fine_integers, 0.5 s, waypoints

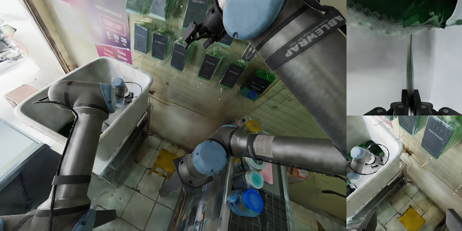R 370 -353 435, 48 3 -88, 2 -100 -2, 88. L 752 -130 -269, 22 -23 -95, 65 -69 32, 9. Camera -59 -40 663, 49 -36 -80, -37 -91 19
36953,-35281,43528,-30235,-315,-7705,8758,75216,-13039,-26917,26305,10522,1655,851

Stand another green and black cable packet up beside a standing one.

36951,-35285,43531,-30232,-316,-7712,8754,73004,-10460,-26165,26715,10676,1446,0
